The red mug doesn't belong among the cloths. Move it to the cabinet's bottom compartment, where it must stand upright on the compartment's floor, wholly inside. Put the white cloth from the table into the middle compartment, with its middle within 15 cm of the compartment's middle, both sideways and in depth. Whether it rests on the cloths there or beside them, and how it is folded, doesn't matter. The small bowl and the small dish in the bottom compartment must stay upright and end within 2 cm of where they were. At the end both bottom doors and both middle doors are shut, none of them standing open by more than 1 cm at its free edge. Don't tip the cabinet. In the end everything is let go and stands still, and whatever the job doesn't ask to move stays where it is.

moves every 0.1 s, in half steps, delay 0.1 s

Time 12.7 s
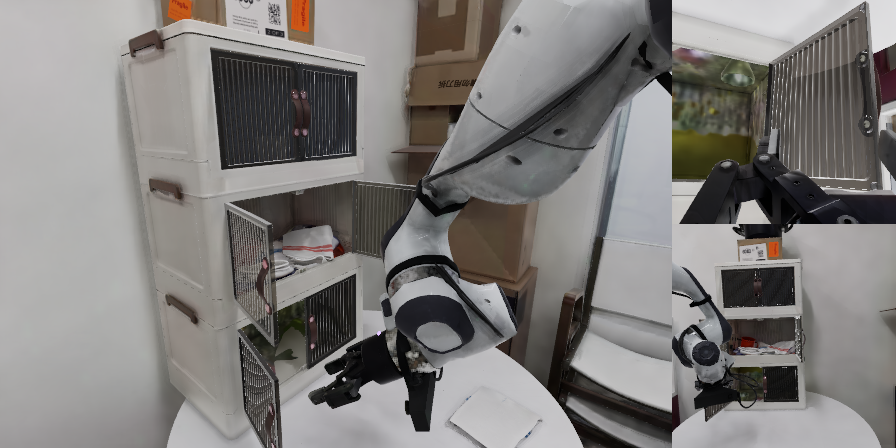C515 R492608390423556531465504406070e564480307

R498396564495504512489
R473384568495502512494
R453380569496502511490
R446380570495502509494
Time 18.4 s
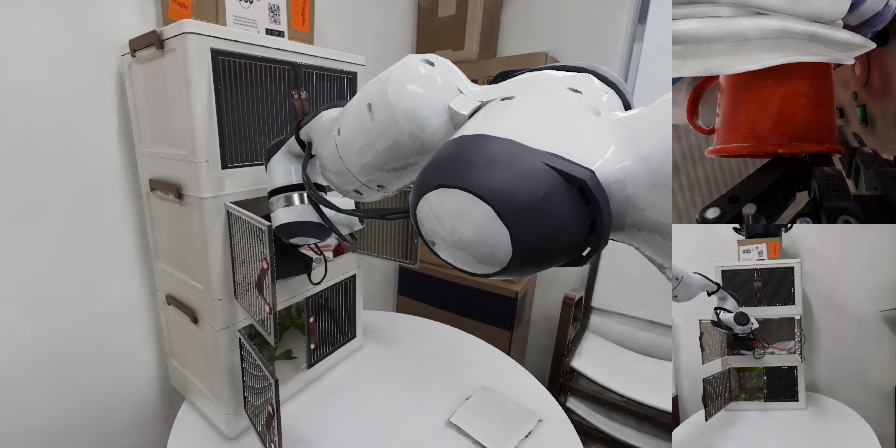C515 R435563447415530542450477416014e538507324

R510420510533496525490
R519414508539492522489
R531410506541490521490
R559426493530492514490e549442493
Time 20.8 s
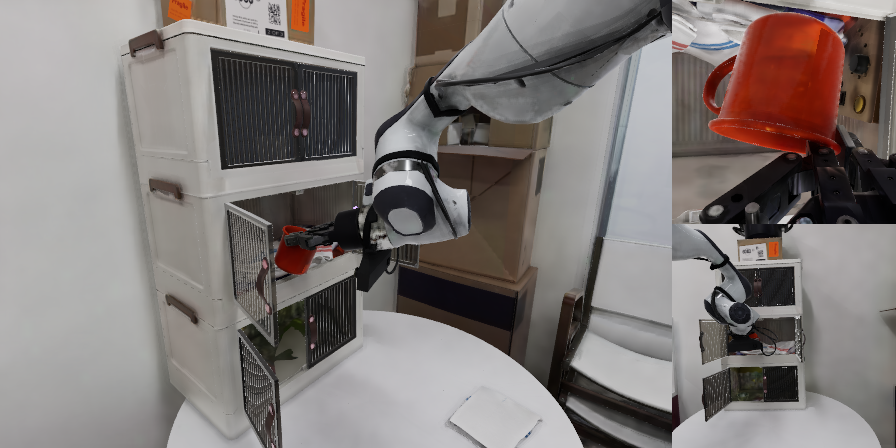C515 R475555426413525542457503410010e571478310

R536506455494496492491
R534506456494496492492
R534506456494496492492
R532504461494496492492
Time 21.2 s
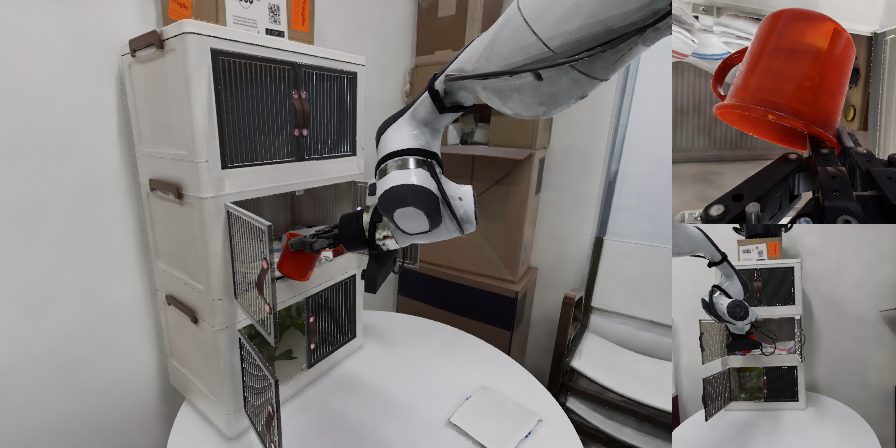C515 R478557424414529542458505410009e573477309

R528500464493496495492
R525498467493496498492
R521498469493496498492
R521500472493498498492
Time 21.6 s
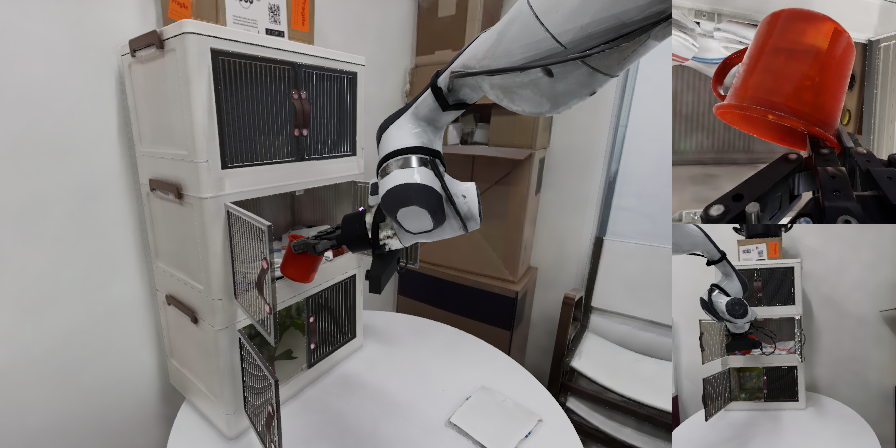C515 R479557422414531541458506409009e575476308

R521500472493498498492
R517496476493498501492
R512494483494498502492
R508494491
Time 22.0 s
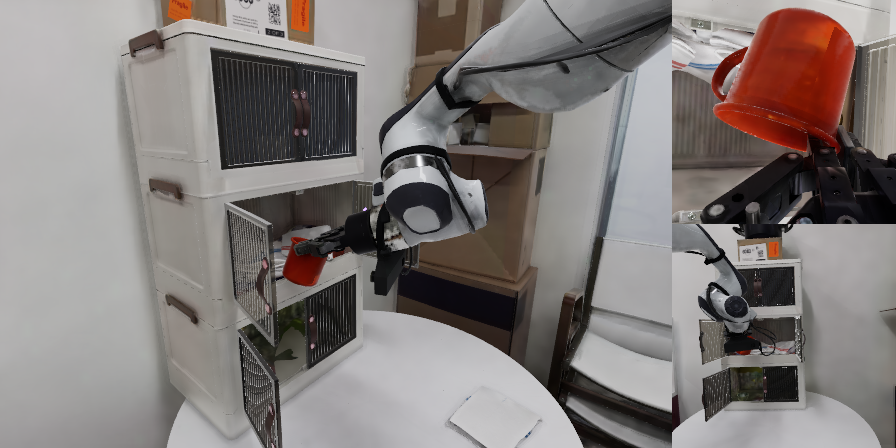C515 R481558420414533540459505409009e577476308

R503498497
hold
R495502504
R495502504
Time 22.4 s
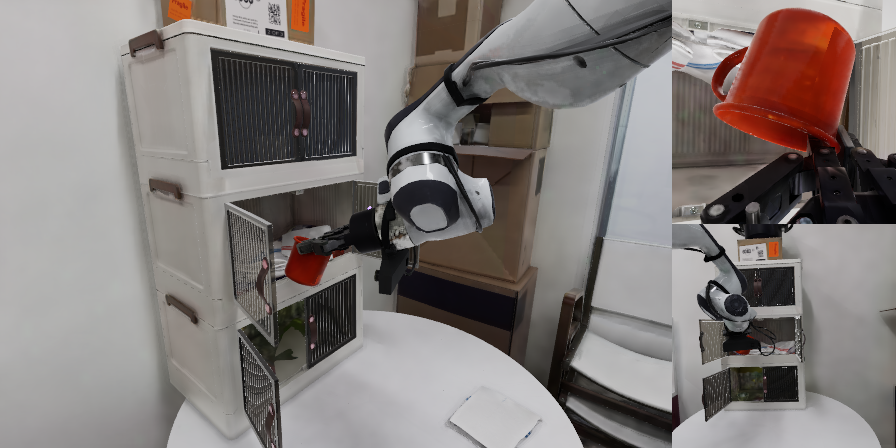C515 R482557418414533539460503409009e579475307

R495502504
R497502505
R497502505
R497502505
R497502505
R497502505
R495532507503500495492
R495562509505498491492
R493588511507496486492
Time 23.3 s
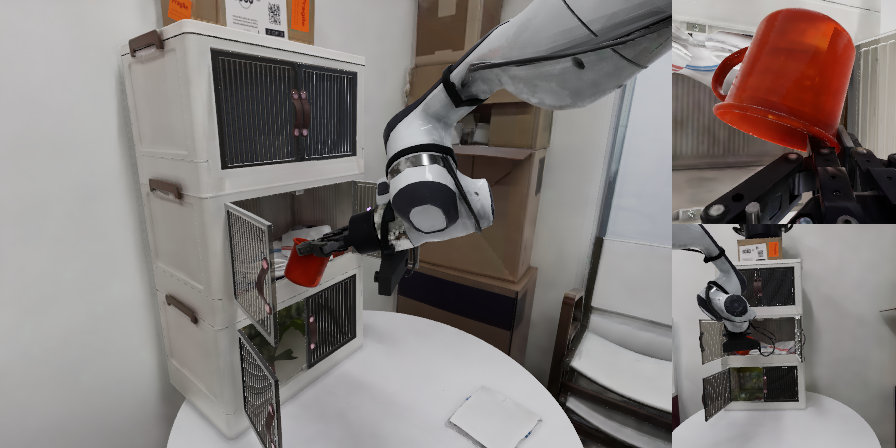C515 R482559418414534539460503408009e578475307

R493574511507496489492
R493578514508496491492
R493576516511496491492
R494584518512496490492
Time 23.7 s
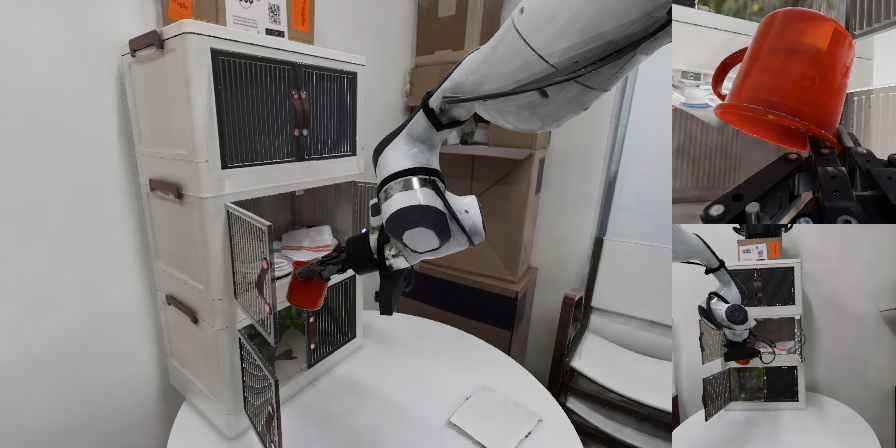C515 R481571417416540537463507407009e571478309

R495566519511496494492
R495570519511496494492
R495574522512496493492
R495584522514496491492
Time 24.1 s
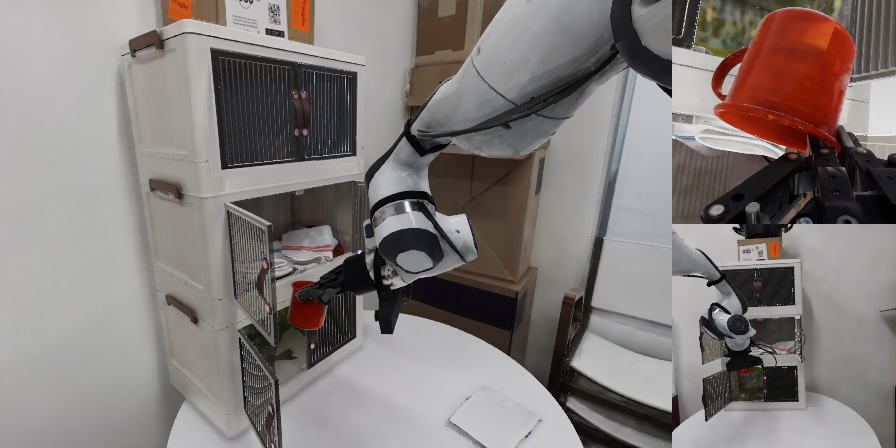C515 R481583418418545535466511406009e563482312

R495566519511498494492
R492572519511498494492
R492576519511496494492
R492586519512496493492
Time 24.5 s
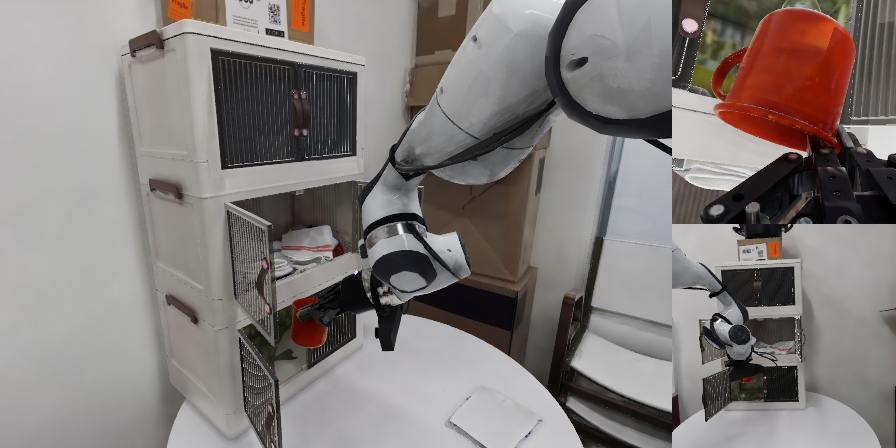C515 R481594418420549534470516406009e556486314

R494570518511498494492
R492574519511498494492
R491578520512496493492
R491586520511496491492
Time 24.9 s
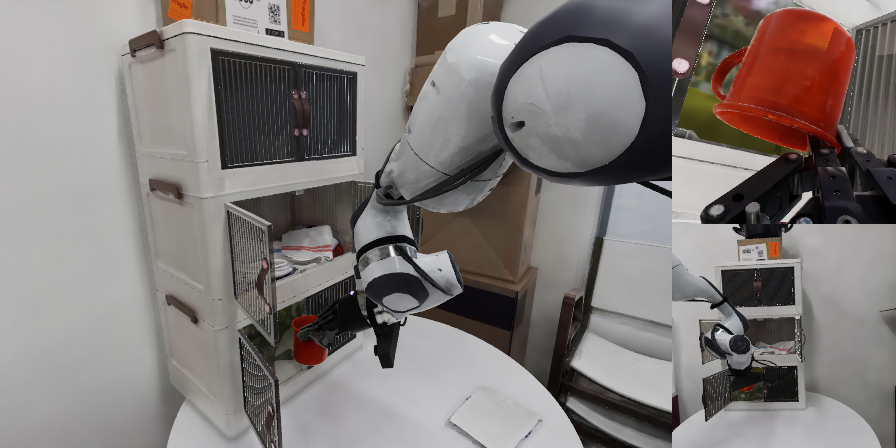C515 R480606419422553533473520406009e549492316

R494570521511496494492
R488572526511496494492
R480576532511496494492
R480566532510498497492e449566516
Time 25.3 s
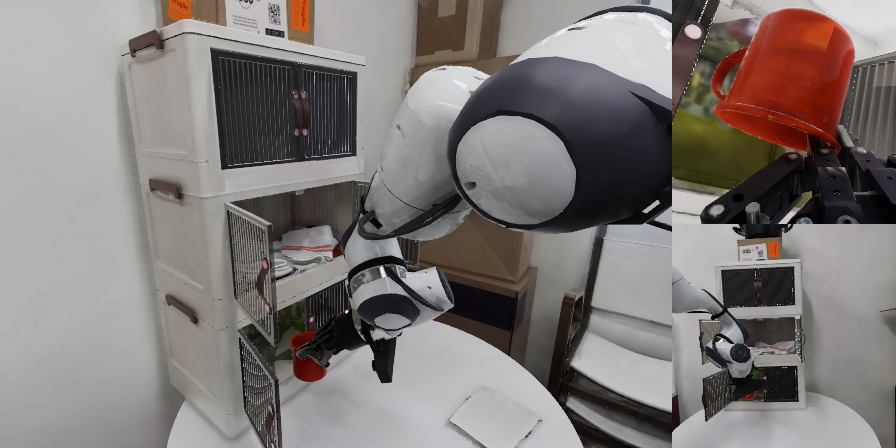C515 R479618420425557532477524406009e542499318

R466560546509498498492e447576518
R450552559509498498492
R458534553507500499492
R449520560505502503492
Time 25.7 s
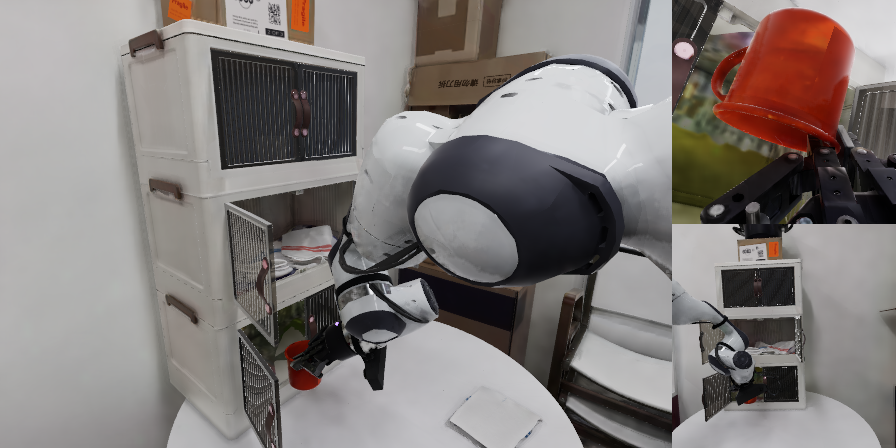C515 R474626424426559532481527406009e536508321

R442514568503504503492
R451508566503506503492
R447510574503506503492
R444514577501506502492
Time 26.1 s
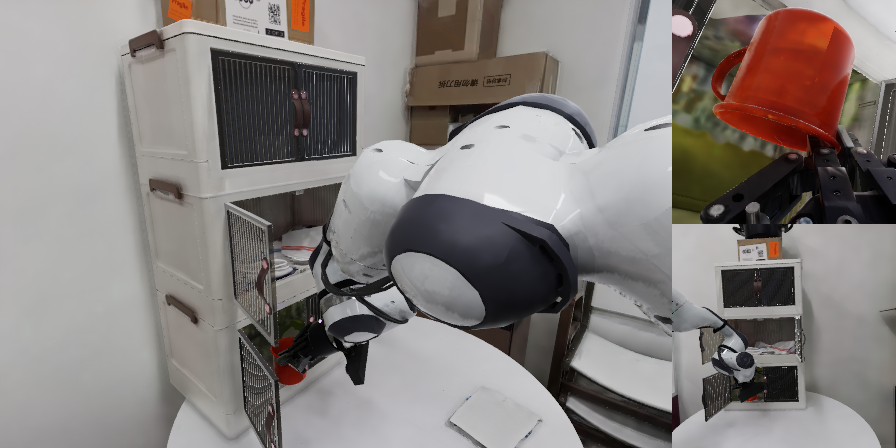C515 R466627430425558532481528406009e532516323

R453514569
R453518572502510499492
R451522576502516499492
R451524579500522500492
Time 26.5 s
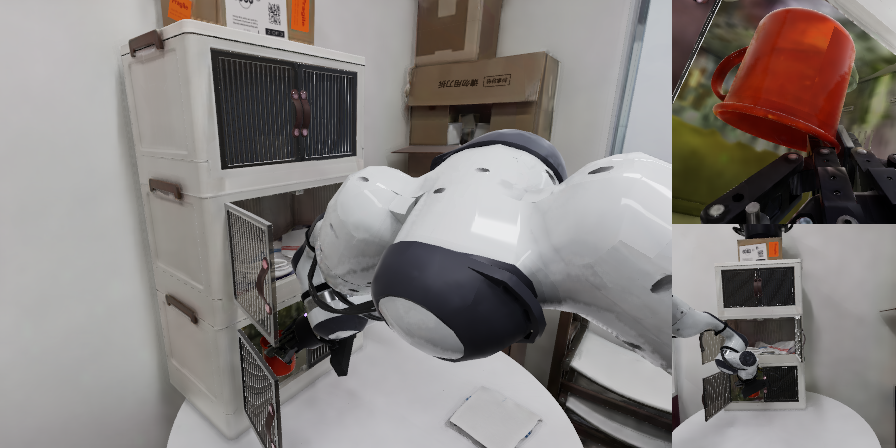C515 R458627438425557534479528406009e530524326

R451526579500526500492
R468524562500520500492
R483520545500514500492
R497534531500508500492
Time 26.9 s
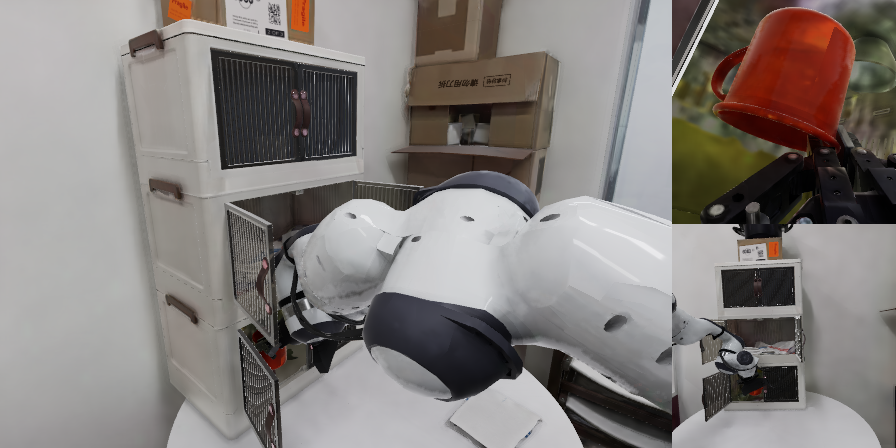C515 R451629446429558541471529409009e527533328

R506546526498506501492
R508558522500506503492
R508564519500506503492
R507560518500506503492
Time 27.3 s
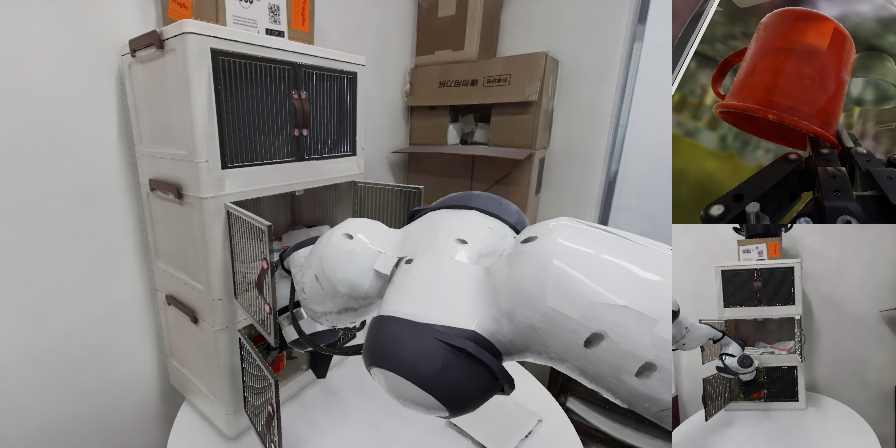C515 R450636447430559540471528409009e527540330

R505552519503506503492
R504538520504506505492
R504528520504506505492
R504516520504506505492
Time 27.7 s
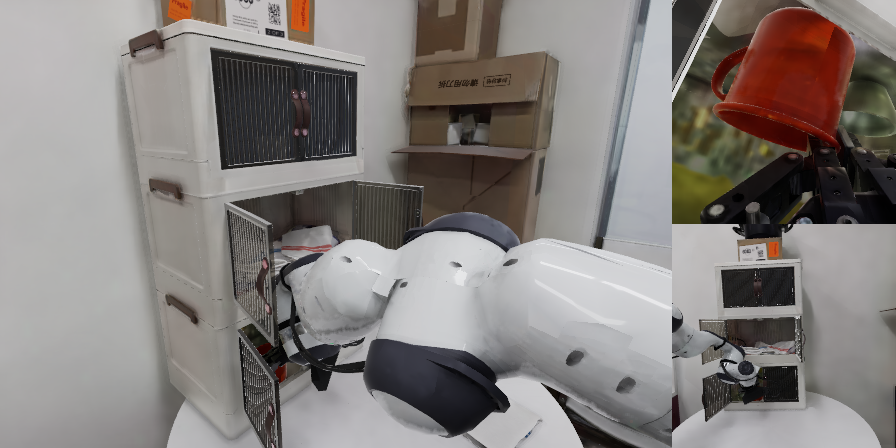C515 R450642447431560540471528408009e527544331

R506508521504506505492
R510508518502506506492
R510506515502506506492
R510506515502506506524
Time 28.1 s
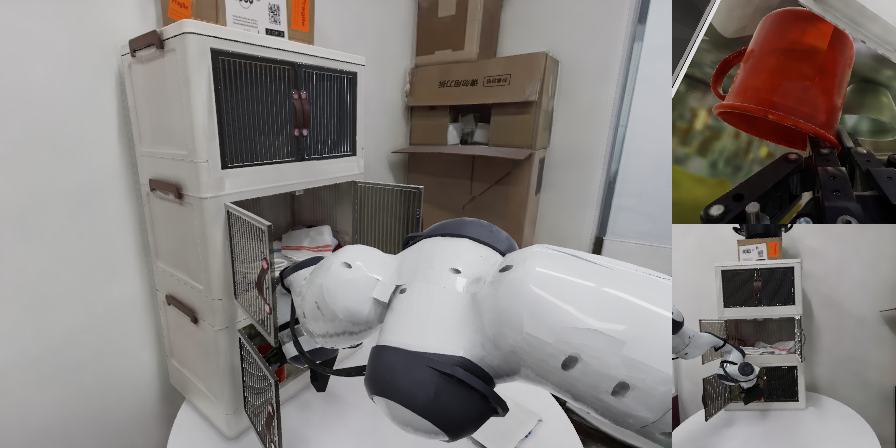C515 R450643447430559540471528409009e527546332

R510508515503506503524
R509508514503504503523
R506506508503502500514
R503504503503502500505
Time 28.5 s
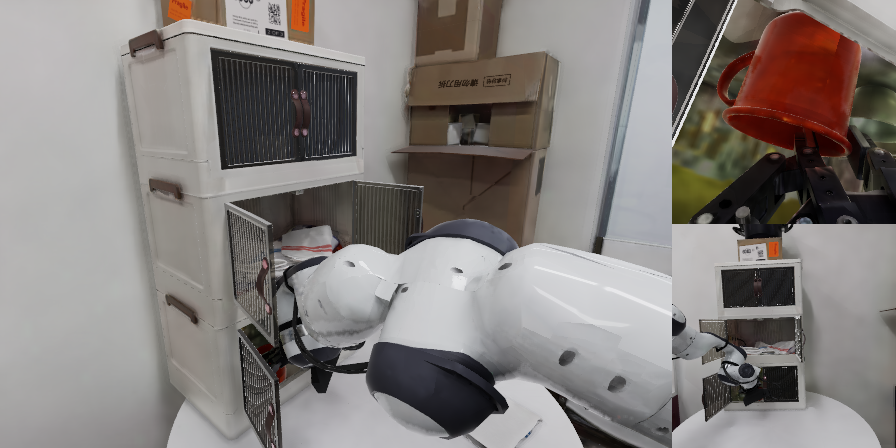C515 R451644449430558542468528409030e528546333

hold
R497500497
hold
hold
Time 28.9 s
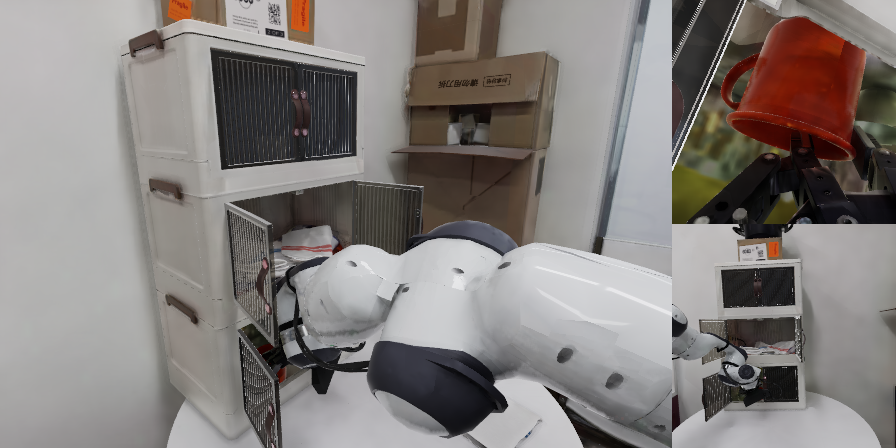C515 R451644450430557543467529410032e528546333

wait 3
R512482490
R526462481
R543444467499498498500
R559428452
R566426433497494503500
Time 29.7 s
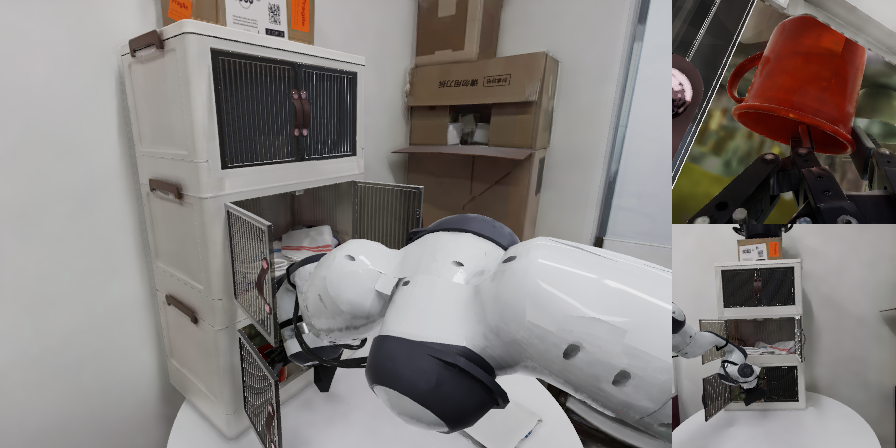C515 R453642449432558544468531410032e528543332

R572430415494492505500
R573440409494490505500
R575446402492492506500
R575446399491492508500
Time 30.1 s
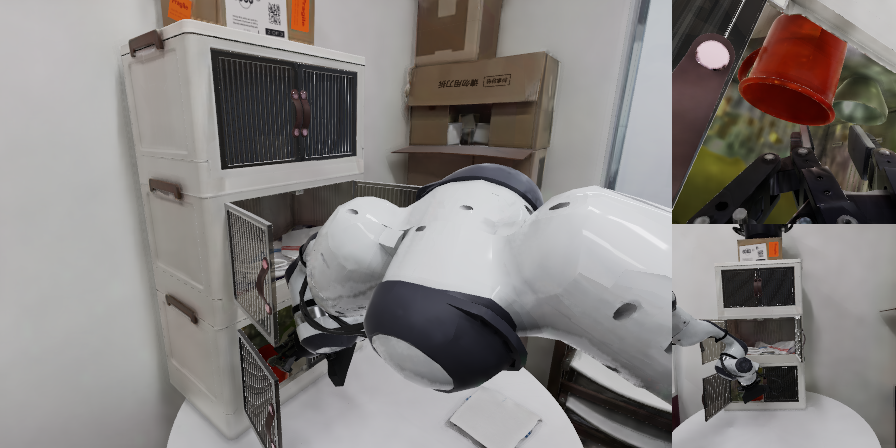C515 R461634442431559543470532410032e528529327

R568450403490494510500e539382463
R568446403486500514500
R568446400481506518500
R554452414483506517500
